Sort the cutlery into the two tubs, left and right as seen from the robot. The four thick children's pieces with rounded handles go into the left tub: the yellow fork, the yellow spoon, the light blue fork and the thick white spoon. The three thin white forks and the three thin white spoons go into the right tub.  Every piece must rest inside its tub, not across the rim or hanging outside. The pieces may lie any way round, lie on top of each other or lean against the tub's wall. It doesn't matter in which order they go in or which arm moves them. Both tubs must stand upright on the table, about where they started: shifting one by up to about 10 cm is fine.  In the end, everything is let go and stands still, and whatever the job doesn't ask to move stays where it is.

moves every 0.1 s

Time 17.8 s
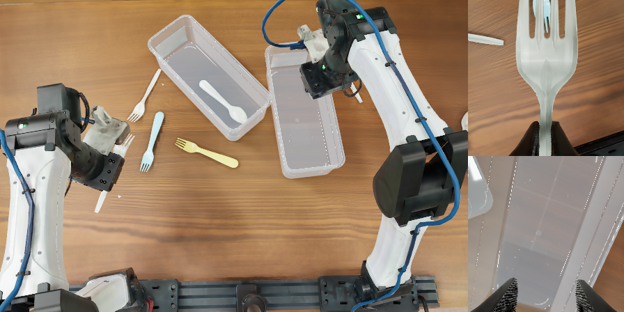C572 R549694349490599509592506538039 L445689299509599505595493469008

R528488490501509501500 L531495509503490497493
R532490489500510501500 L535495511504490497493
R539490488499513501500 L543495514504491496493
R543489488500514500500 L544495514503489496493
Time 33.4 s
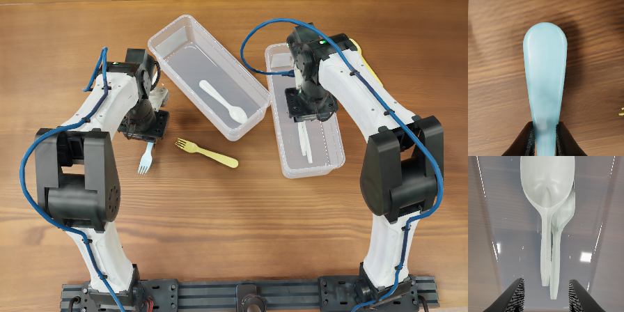C572 R544708340501600496599499515030 L455720331499600492599500483014

R525427524509495503500 L529428535513484496490
R532449526508495502508 L532433534514480495490
R532471525507494501508 L532441531513479494490
R527489518503493501500 L528452524510480494490
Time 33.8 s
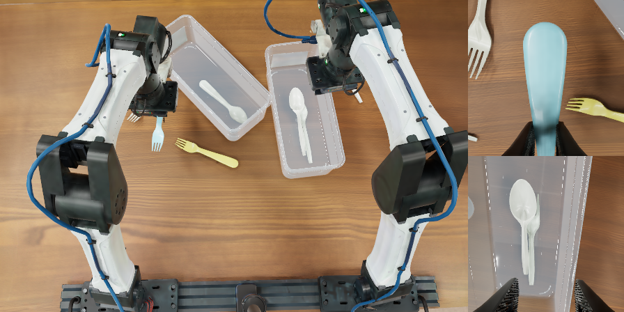C572 R553691349499600507598500519037 L463703340500600501600500498014

R528497517501493500500 L529456523508480493490
R529504519501493501500 L531461523506479492490
R527510517499494500500 L529468520505481492490
R529512518499493500508 L530472520506480491490
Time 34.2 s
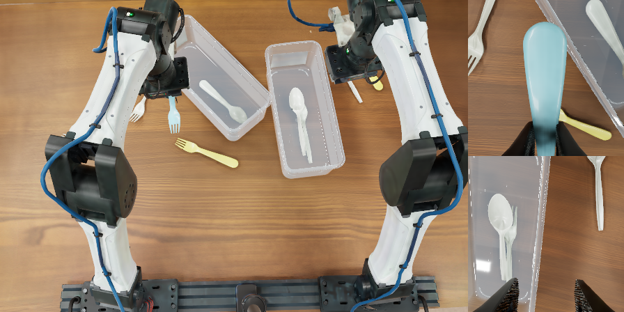C572 R561688355498599512597499524039 L470694347503600507599496516014

R532511523500493501508 L532473521506478490490
R525510517500494501500 L526478516505483492490
R527513517500494501500 L527484515504481491490
R529515520501493501500 L528489516504479490490
